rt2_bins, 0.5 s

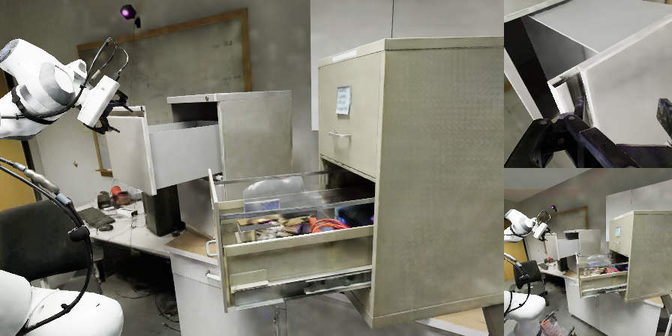R 398 290 611, 84 17 -51, -54 32 -78, 70. Camera -174 -568 662, 81 54 -24, 54 -84 -6

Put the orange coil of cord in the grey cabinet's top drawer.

0 134 73 110 159 145 88 40
